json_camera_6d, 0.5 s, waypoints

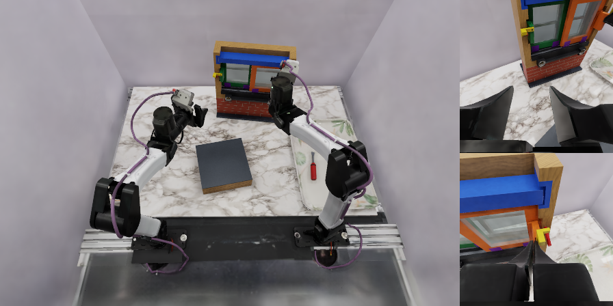R 202 -269 935, 24 -78 58, 97 21 -12, 0. L -119 -175 900, 48 -75 46, 88 41 -24, 60. Camera 949, 0 -50 -87
{"right": {"position": [0.202, -0.269, 0.935], "rotation": [0.030, -0.594, -0.804, 0.970, 0.213, -0.121], "gripper": 0.000}, "left": {"position": [-0.119, -0.175, 0.900], "rotation": [0.016, -0.522, -0.853, 0.879, 0.415, -0.237], "gripper": 0.060}}

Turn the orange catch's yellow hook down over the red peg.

{"right": {"position": [0.223, -0.267, 0.925], "rotation": [0.039, -0.572, -0.819, 0.961, 0.245, -0.125], "gripper": 0.000}, "left": {"position": [-0.119, -0.175, 0.899], "rotation": [0.016, -0.520, -0.854, 0.878, 0.415, -0.236], "gripper": 0.060}}
